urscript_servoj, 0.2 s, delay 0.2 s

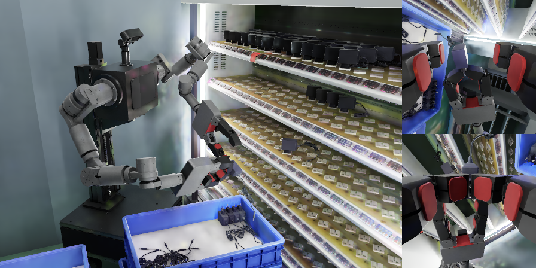R joints 130 -72 83 63 92 -71 -133, 595 -181 368, 41 89 -20, -52 5 -85, 1. L joints -38 101 -165 103 -52 -56 -20, 580 -95 413, 72 -52 -46, 39 -24 89, 106. Camera 986 -1615 1076, -32 88 -34, 94 34 0
servoj([2.2748, -1.2487, 1.4551, 1.0994, 1.6058, -1.2394, -2.3233]) # right
rq_move(251) # right
servoj([-0.6638, 1.7666, -2.8775, 1.7918, -0.9109, -0.9852, -0.3434]) # left
rq_move(0) # left

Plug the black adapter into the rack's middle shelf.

servoj([2.3026, -1.2715, 1.5109, 0.9845, 1.6686, -1.2789, -2.4204]) # right
rq_move(255) # right
servoj([-0.7003, 1.7563, -2.8485, 1.7964, -0.9241, -0.8836, -0.5168]) # left
